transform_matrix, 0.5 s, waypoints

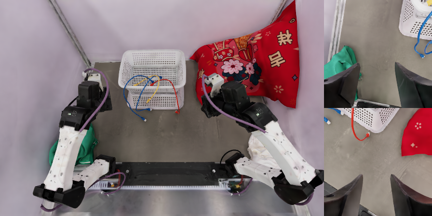R 225 -163 278, 66 41 -63, 53 -85 0, 46. L 248 308 279, 75 19 -63, 16 -98 -10, 57. Camera -160 5 951, 49 4 -87, 0 -100 -4
right matrix: 0.534 0.532 0.657 0.225 0.334 -0.847 0.413 -0.163 0.776 -0.001 -0.630 0.278; gripper: 0.046
left matrix: 0.639 0.157 0.753 0.248 0.023 -0.982 0.185 0.308 0.769 -0.101 -0.631 0.279; gripper: 0.057

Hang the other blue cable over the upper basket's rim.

right matrix: 0.533 0.532 0.658 0.225 0.334 -0.847 0.414 -0.163 0.777 -0.001 -0.629 0.278
left matrix: 0.614 0.135 0.778 0.221 0.082 -0.991 0.107 0.337 0.785 -0.001 -0.619 0.280; gripper: 0.060
